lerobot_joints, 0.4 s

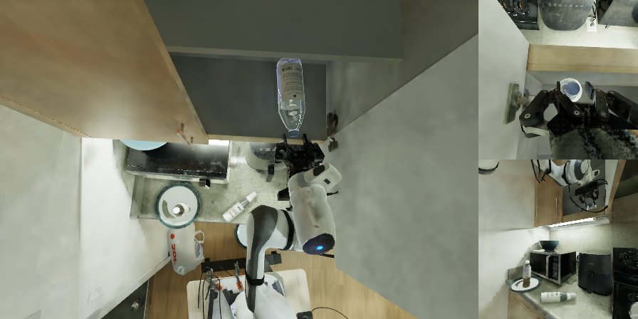R joints -8 5 -13 -75 17 137 -18, 713 -222 691, 84 -12 -52, 14 99 -1, 58. Camera 533 -22 1406, 19 -3 -98, -14 -99 1
{"j1.pos": -7.8, "j2.pos": 5.2, "j3.pos": -12.9, "j4.pos": -75.4, "j5.pos": 16.9, "j6.pos": 137.3, "j7.pos": -17.6, "grip.pos": 66}

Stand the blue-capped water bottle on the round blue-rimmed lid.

{"j1.pos": -8.3, "j2.pos": 7.1, "j3.pos": -12.7, "j4.pos": -73.3, "j5.pos": 19.1, "j6.pos": 137.3, "j7.pos": -18.6, "grip.pos": 61}
